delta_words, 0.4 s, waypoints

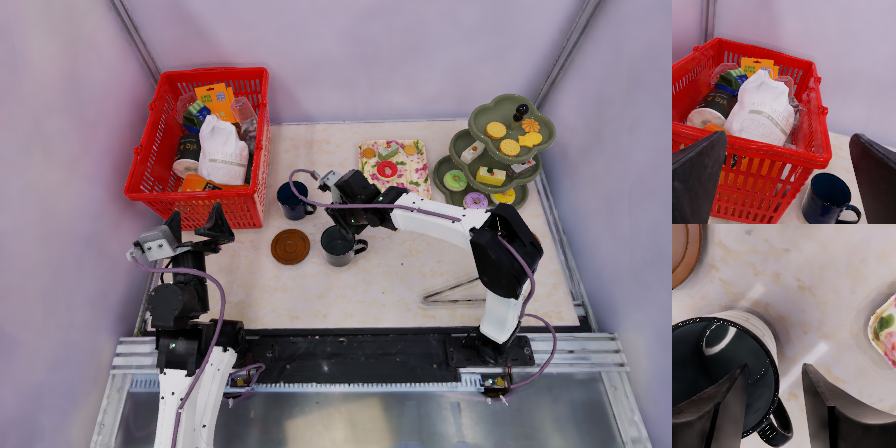R -4 857 477, -43 80 42, 70 0 71, 38. L -297 608 375, -15 -31 94, 97 -25 8, 86. Camera 954, -3 87 49, 100 4 0

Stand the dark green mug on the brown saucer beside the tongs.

R right 1 down 16 near 1 cw 1 open 1 L right 0 tipaway 0
